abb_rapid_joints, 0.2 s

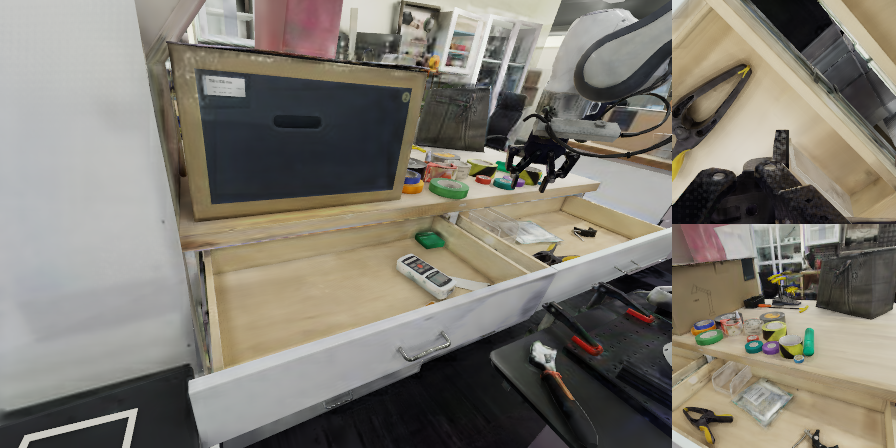R joints -10 -17 10 -154 -7 141 48, 410 -19 103, 4 -11 -99, 71 71 -4, 55. Camera 32 710 309, 77 -42 -47, -43 -90 9
MoveAbsJ [-10.1,-17.0,10.2,-154.3,-6.6,140.7,48.1], vmax, fine, tool0;
g_MoveTo 55.2;

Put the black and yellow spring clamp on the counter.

MoveAbsJ [-21.9,-13.7,15.6,-159.3,-19.5,150.7,76.4], vmax, fine, tool0;
